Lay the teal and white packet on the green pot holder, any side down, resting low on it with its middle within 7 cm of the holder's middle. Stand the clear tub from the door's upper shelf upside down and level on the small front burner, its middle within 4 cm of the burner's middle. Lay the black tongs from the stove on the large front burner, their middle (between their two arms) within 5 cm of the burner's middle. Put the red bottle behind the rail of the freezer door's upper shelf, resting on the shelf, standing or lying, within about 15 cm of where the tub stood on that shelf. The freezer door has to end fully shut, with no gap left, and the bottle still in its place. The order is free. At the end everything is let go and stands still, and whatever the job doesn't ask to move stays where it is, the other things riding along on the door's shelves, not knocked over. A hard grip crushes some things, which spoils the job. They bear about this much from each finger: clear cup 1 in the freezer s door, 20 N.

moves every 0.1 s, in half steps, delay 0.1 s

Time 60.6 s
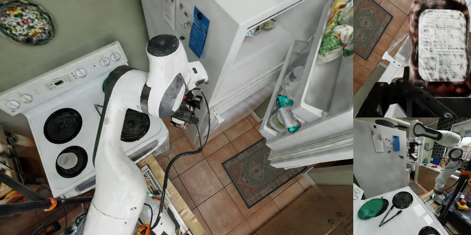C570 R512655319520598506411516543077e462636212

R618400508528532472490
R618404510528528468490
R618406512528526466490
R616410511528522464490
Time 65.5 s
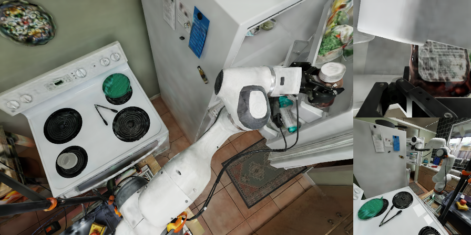C570 R618611318599512506492521597077e483637227

R510528508515500542490
R508528510517498546490
R508526510517496548490
R510522510515496544490
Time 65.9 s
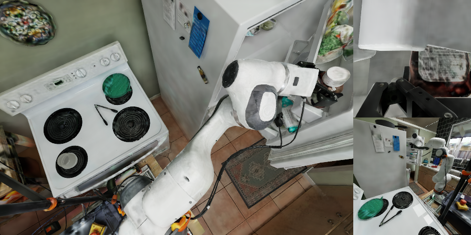C570 R620614317595530507490509599077e486638228

R512522510515494542490
R510520514510494532490
R506516518504492522490
R500514520500492514490
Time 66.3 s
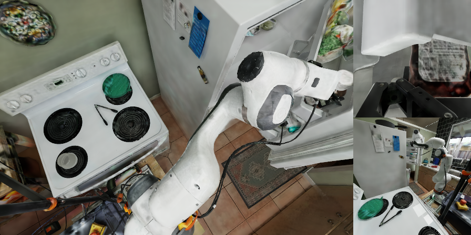C570 R622615315590542509490500599077e490639229

R494514520498494512490
R490512518498494510490
R490512518498494510490
R492508514498494508490
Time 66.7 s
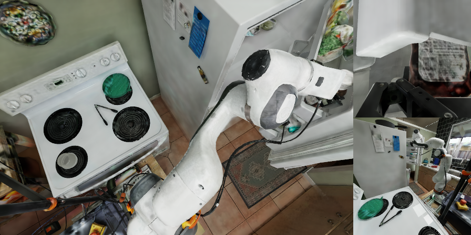C570 R622615317589545510488500599077e492639230

R496508508498496506490
R500506502
R502506500
R502506500
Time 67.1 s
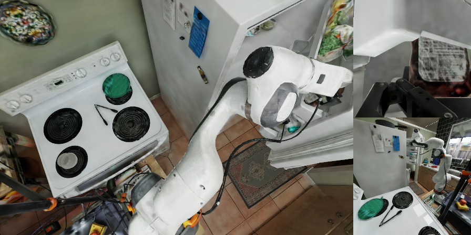C570 R621616318588547512486501599077e493640230

R502506500
R500506498
R500506498
R500506498
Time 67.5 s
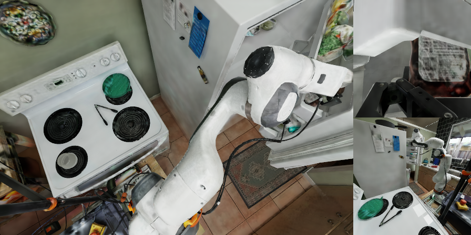C570 R621616318588547512486501599077e493640230

R500506498
R500506498
R500506498
R500506498
R500506498
R500506498500502500514
R500506498500502500511
R500506498500502500511
R500502500502502498506
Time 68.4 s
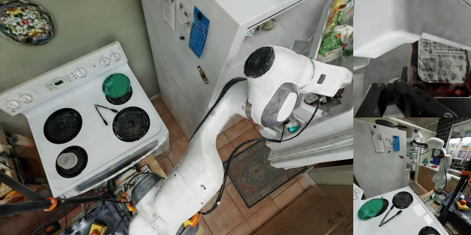C570 R621617318587547511487501599085e493640231

R498494498
R496488498
R496488498
R496488498
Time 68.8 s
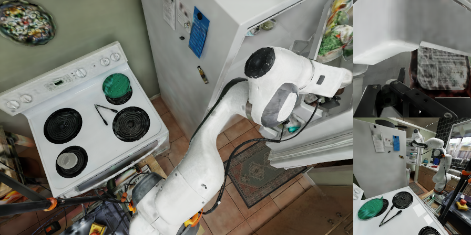C570 R621618318587548511487500599088e493640231

R498490498
R500494498
hold
R476488496
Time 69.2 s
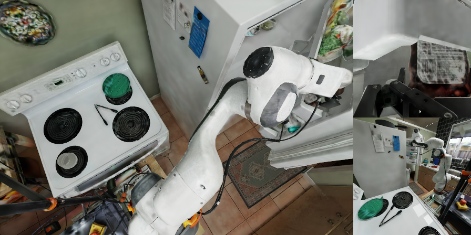C570 R621616318588547512487499599088e492640230

R452474491
R428462489
R412458485
R402472483492496502500
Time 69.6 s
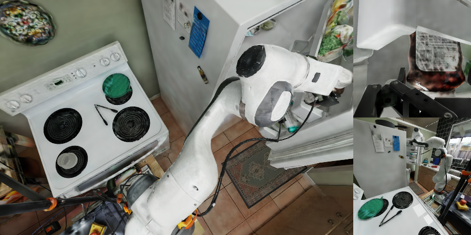C570 R614610318589544512487500599088e487638229

R400486483486494504500
R402508483472486502494
R404526481462482500494
R410540481454478497491
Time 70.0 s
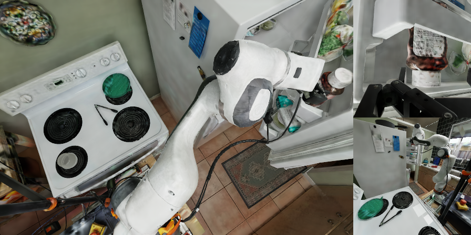C570 R602607316589543512483506598084e478637226

R416548483450474493500
R424552485450472491493
R428554487448472491500
R432556487448472491492
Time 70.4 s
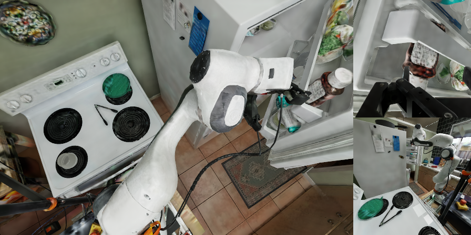C570 R590613314590542513473532591073e465636220

R436554487448472491500
R444554487448472489493
R452552487446474487500
R462552488446476485500
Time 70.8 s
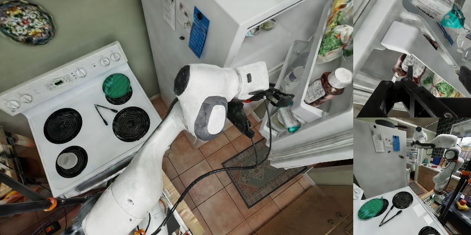C570 R583619313590540514465551579067e457637216

R468550488444476483500
R476550488444476483500
R480550488444478483500
R486550488444478481500
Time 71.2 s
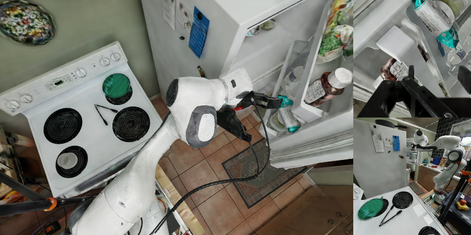C570 R579626311592538514462570560065e450638212

R490548490444478479500
R494548490444480479495
R496548490444480479495
R496532494458486485500
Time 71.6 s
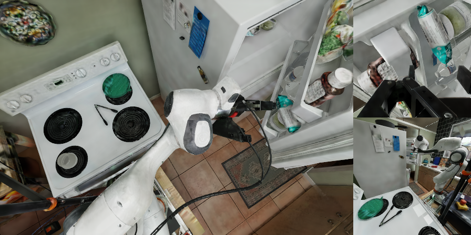C570 R578634308594533514465586537062e447639209

R496528496462486486500
R496524498464486488500
R498522498464486486500
R498514500472490490500
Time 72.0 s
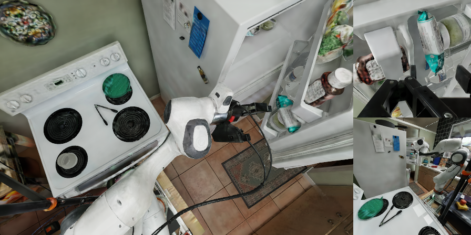C570 R578640307595529514469593520060e444640208

R498510500476492490500
R498508502476492492500
R500508502476490490500
R502510502474490490500
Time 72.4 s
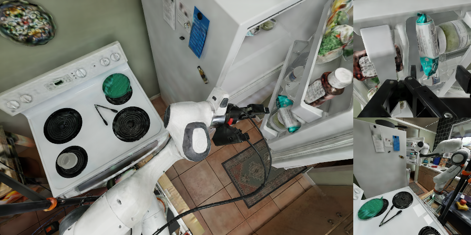C570 R578643306595527514471595509060e443641207

R502510500474492490500
R502506502478494492500
R500498504484494494500
R500492506488496494500
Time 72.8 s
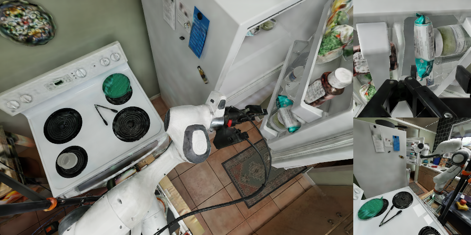C570 R578646305595526515474597500060e443641206

R502490506492496494500
R502490506492498496500
R502490506494498496500
R504490506494498496500
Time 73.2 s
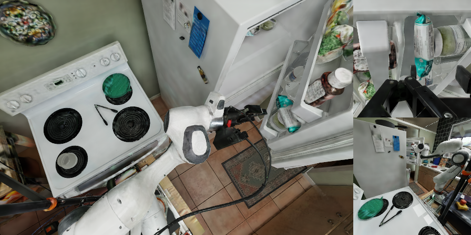C570 R578646305596525516475597498060e442641206

R504490506
R504492504
R502492504
R500494506
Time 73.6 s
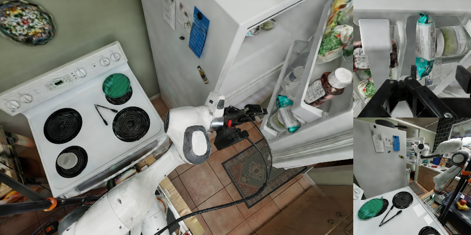C570 R578645305596524516476597496060e442641206

R500496506
R502498504
hold
hold
